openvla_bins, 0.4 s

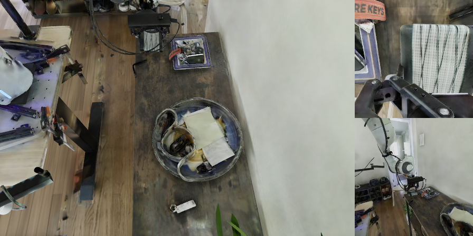R -102 -304 896, 0 46 89, -100 5 -2, 83. Camera 700, 0 -45 -89

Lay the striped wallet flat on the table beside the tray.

128 128 127 128 128 128 121
